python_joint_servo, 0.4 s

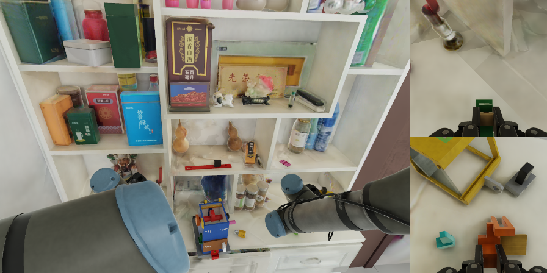R joints -72 -107 -126 -37 59 91, 523 -418 32, 16 -51 -84, -96 -29 0, 17. L joints -68 -92 -131 -26 73 64, 530 286 123, 43 -18 -88, -67 -72 -18, 16. Camera -95 108 817, 86 -9 -50, -8 -100 3
right.servo_j([-1.250, -1.870, -2.201, -0.637, 1.029, 1.590])
right.gripper.move(0.017)
left.servo_j([-1.192, -1.607, -2.287, -0.457, 1.270, 1.110])
left.gripper.move(0.016)

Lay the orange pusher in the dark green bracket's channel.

right.gripper.move(0.000)
left.servo_j([-1.170, -1.592, -2.292, -0.539, 1.223, 0.980])
left.gripper.move(0.000)
